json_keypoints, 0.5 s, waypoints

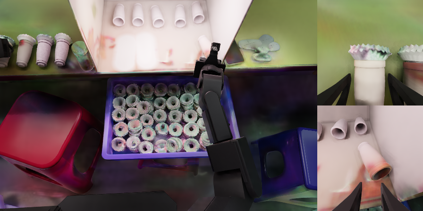R 611 -409 63, 88 -17 -44, -19 -98 0, 30. L 708 383 31, 58 2 -81, 5 -100 1, 61. Camera 107 -176 750, 42 -5 -91, -5 -100 3
{"right": {"points": [505.6, -388.0, 115.9, 616.0, -384.5, 62.7, 606.3, -433.3, 62.8]}, "left": {"points": [638.1, 380.5, 128.9, 710.2, 343.0, 31.7, 706.0, 424.0, 31.2]}}

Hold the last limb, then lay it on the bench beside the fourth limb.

{"right": {"points": [541.3, -392.7, 91.9, 651.0, -390.1, 37.3, 640.7, -439.4, 37.4]}, "left": {"points": [591.6, 373.8, 170.5, 665.8, 326.6, 78.6, 672.2, 410.3, 79.2]}}
